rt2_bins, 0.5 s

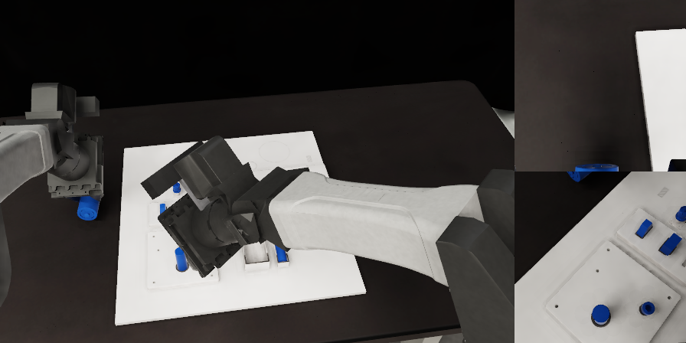R 317 15 87, 50 42 -76, 65 -76 0, 30. L 509 201 40, 57 -5 -82, -9 -100 0, 29. Camera -121 10 706, 69 -12 -71, -16 -99 0

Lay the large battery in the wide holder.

0 128 128 128 128 128 128 151 128 129 128 128 128 128 255
